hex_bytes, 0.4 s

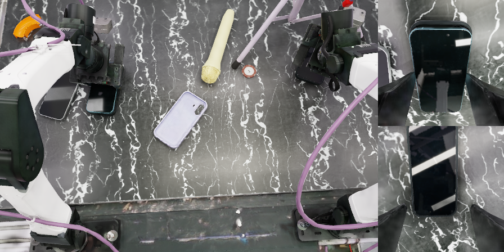R 327 743 412, 25 78 57, 92 0 -39, 89. L -231 764 378, 6 95 31, 99 -4 -10, 71. Camera 798, -1 95 32, 100 1 0

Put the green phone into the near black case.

80C7FD80080480E7FC0007F67FF800800800800A8B
